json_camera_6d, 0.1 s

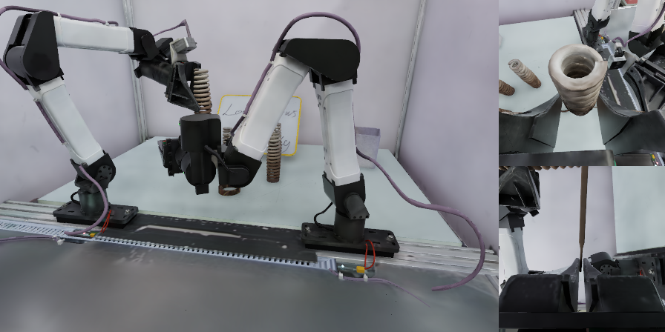R -192 -49 701, -37 -34 86, -4 94 35, 4. L -122 -161 794, 87 42 -26, -40 30 -86, 48. Camera 403, 0 -93 -36
{"right": {"position": [-0.192, -0.049, 0.701], "rotation": [0.926, -0.099, 0.363, -0.036, 0.937, 0.348], "gripper": 0.004}, "left": {"position": [-0.122, -0.161, 0.794], "rotation": [0.281, -0.858, -0.430, -0.402, 0.301, -0.865], "gripper": 0.048}}

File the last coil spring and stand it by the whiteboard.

{"right": {"position": [-0.176, -0.065, 0.747], "rotation": [0.966, -0.056, 0.254, -0.038, 0.935, 0.352], "gripper": 0.000}, "left": {"position": [-0.122, -0.162, 0.794], "rotation": [0.279, -0.858, -0.432, -0.403, 0.304, -0.863], "gripper": 0.004}}
